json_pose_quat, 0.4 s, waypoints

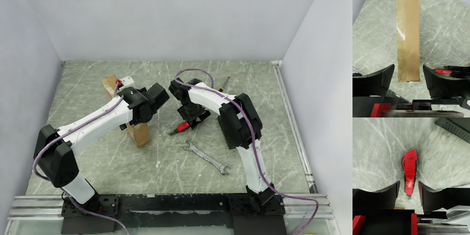R 354 -73 26, 18 -25 -95, -83 -56 -1, 55. L 291 151 186, 60 39 -70, 55 -84 0, 88. Camera -189 2 958, 52 -1 -85, -1 -100 1
{"right": {"position": [0.354, -0.073, 0.026], "rotation": [0.069, 0.872, -0.464, 0.141], "gripper": 0.055}, "left": {"position": [0.291, 0.151, 0.186], "rotation": [0.113, -0.883, -0.262, -0.372], "gripper": 0.088}}

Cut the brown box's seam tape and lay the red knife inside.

{"right": {"position": [0.352, -0.074, 0.018], "rotation": [0.071, 0.871, -0.466, 0.139], "gripper": 0.056}, "left": {"position": [0.290, 0.152, 0.170], "rotation": [0.116, -0.885, -0.264, -0.366]}}
